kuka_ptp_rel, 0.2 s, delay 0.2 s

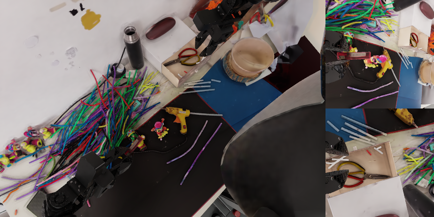R joints -92 -66 104 -130 -57 61 14, 388 -217 143, 22 20 -96, 95 -28 16, 28. L joints 45 60 26 -126 18 13 -63, 271 251 149, 9 -70 -70, -99 -13 1, 16. Camera 159 195 754, 23 -21 -95, -68 -73 0

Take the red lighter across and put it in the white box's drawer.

R: PTP_REL {A1 -0.82, A2 4.00, A3 -1.44, A4 0.71, A5 -1.93, A6 -1.53, A7 3.68}
R: GRIP(34.4)
L: PTP_REL {A1 -23.03, A2 -0.26, A3 -21.79, A4 -2.26, A5 0.88, A6 9.58, A7 3.70}
L: GRIP(0.0)
